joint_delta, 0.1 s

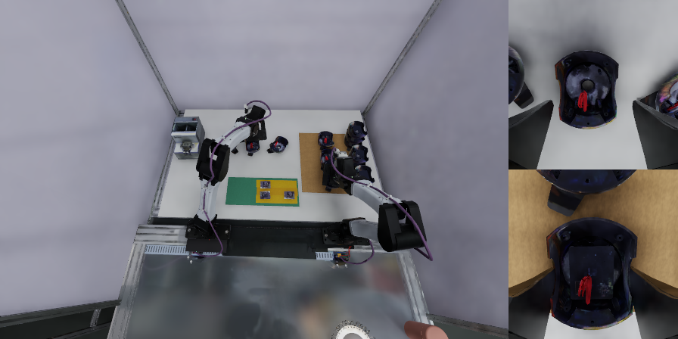R joints 9 71 27 -10 7 8, 268 -279 33, 60 -3 -80, -2 -100 2, 75. L joints -25 123 99 -36 -15 -29, 474 121 82, 56 4 -83, 14 -99 4, 86. Camera -182 57 966, 47 5 -88, 4 -100 -3

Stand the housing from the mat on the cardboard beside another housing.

R494501499514491495489 L500500500500500500501
